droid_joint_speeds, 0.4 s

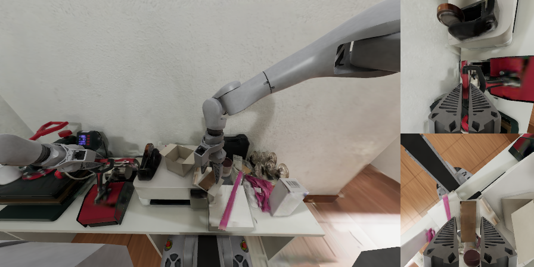R joints 47 -23 -125 -115 33 -23 55, 256 -13 224, -3 3 -100, 63 77 1, 73. L joints 137 62 -63 -122 13 10 -51, 306 531 268, 64 6 -77, -77 -5 -64, 19. Base. Camera -115 25 703, 84 2 -54, 1 -100 -1

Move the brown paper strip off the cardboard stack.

[-0.04, 0.02, -0.01, 0.01, -0.02, 0.00, -0.03, 0.38, 0.00, 0.00, 0.00, 0.00, 0.00, 0.00, 0.00, 0.89, 0.000, 0.000, 0.000]
